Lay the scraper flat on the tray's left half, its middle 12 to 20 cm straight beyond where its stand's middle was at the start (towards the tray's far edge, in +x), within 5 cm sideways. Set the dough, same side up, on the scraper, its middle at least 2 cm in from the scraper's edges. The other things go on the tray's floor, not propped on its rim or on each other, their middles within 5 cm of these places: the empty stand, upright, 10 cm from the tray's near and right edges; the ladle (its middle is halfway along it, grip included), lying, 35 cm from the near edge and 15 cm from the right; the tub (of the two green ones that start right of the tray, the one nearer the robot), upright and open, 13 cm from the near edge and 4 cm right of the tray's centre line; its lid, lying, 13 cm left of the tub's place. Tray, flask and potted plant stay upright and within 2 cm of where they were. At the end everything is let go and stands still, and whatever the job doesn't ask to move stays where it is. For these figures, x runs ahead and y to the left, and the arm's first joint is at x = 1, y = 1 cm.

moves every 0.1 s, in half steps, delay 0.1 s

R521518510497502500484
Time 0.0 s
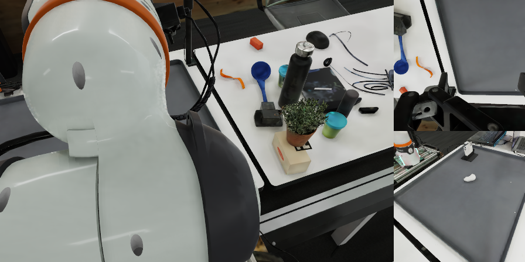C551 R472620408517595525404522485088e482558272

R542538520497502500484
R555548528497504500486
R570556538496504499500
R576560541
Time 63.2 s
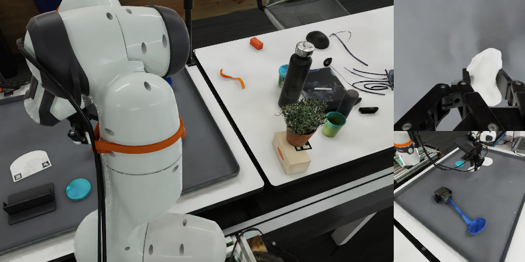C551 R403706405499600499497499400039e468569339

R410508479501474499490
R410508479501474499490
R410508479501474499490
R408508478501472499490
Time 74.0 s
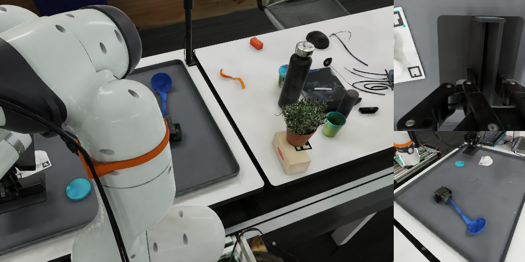C551 R370703355497600500535501406028e457564324

R528496495499498493490
R524496496500498494490
R517492497
R511492497
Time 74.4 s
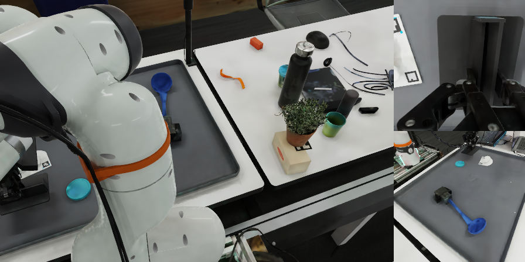C551 R373703354499600500535500406028e457563322

R506492497
R503496500
hold
hold
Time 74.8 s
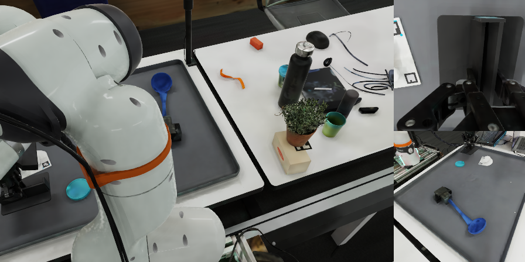C551 R374702354500600501536501407028e457562321

hold
hold
R497502500
R497502500
R497502500
R497502500
R497502500
R497502500
R497502500
R497502500
R497502500
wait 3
R497500503
R525498512500510500490
R553496521500520500490
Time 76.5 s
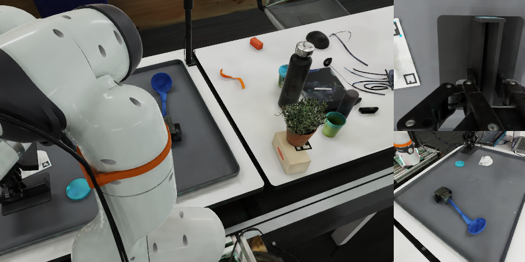C551 R374702354500600500535500406028e458562320

R573494526500526500490
R593492530503528500490
R601488530507530499490
R606486528510532499490
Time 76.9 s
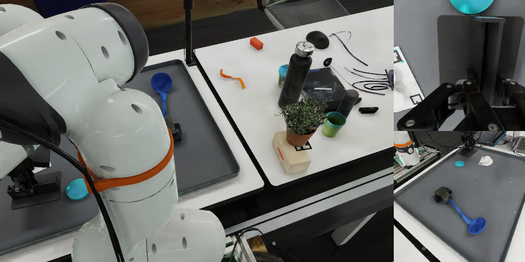C551 R383703358499600495521495402028e460560317

R611486528511532497490
R614486531513534499490
R614486534511534497490
R614486534511534497490
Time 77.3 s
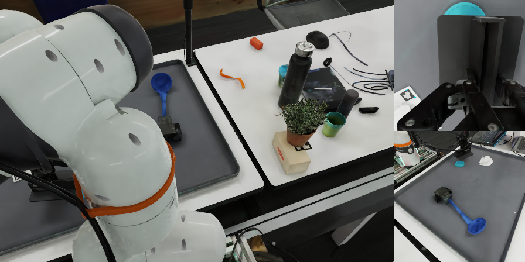C551 R397702362499600495504495400028e462558308

R614486534511534497490
R613486533510534499490
R613488533510534499490
R613488533509534497490
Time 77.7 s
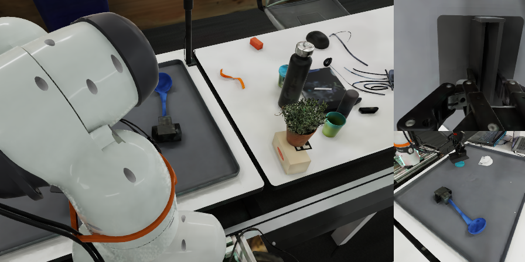C551 R411701366499600496486496401028e464557300

R611488531509534497490
R611488531509534497490
R610488530509534497490
R609488528506534497490
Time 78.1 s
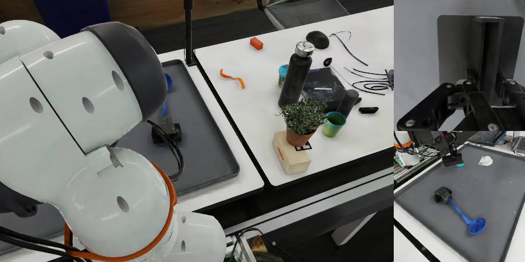C551 R426700372499600497469497405028e465556296

R609488528506534497490
R609488526506536497490
R607488524506536497490
R606488523503536497490
